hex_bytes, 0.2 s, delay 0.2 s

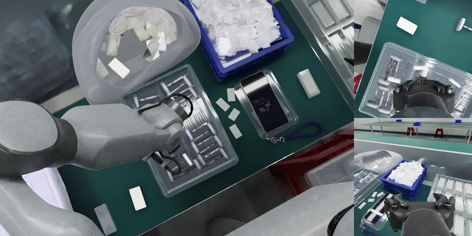R 428 928 371, -64 57 51, 62 0 78, 89. L -35 1099 161, -1 100 -1, -76 0 65, 4. Camera 1144, 0 98 20, 100 0 0

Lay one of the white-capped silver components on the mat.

8008008008008008000008BC83D6E780680A71DFFF
